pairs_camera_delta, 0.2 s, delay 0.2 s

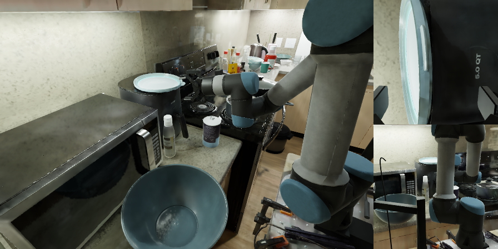R -14 -155 776, -82 -5 57, 23 89 40, 84. Camera 533, 0 -85 -53

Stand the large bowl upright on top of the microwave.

position x=+10 y=-14 z=-17 rotation rx=-8.8 ry=+6.3 rz=-13.9 grip=-1
